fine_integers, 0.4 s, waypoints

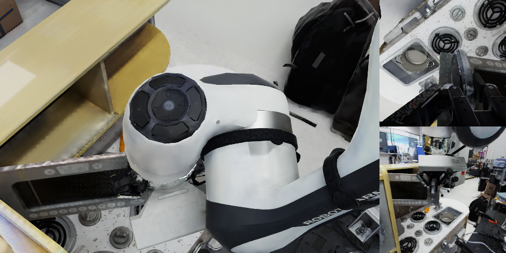R 518 132 348, 27 -20 -94, 57 82 -1, 20. Camera 245 409 997, 37 -49 -79, -80 -60 0
51819,13161,34751,8370,26904,-1626,1958

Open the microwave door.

49024,18064,34829,9111,26554,-1604,33
